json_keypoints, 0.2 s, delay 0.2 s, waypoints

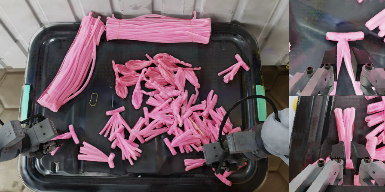R 266 -114 11, -7 46 -88, 99 15 1, 11. L 335 263 13, 26 -56 -79, -91 -42 0, 20. Camera 95 48 1150, 30 0 -95, -1 -100 0
{"right": {"points": [273.9, -169.4, 117.5, 250.5, -116.2, 11.3, 281.5, -111.5, 11.5]}, "left": {"points": [303.2, 330.1, 107.3, 316.7, 254.8, 12.7, 353.0, 271.7, 12.9]}}

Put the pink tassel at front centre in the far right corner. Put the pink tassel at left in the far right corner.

{"right": {"points": [274.1, -171.9, 175.2, 256.1, -117.3, 69.4, 275.9, -114.3, 69.4]}, "left": {"points": [303.1, 330.1, 165.3, 325.8, 259.1, 70.8, 343.9, 267.5, 70.9]}}
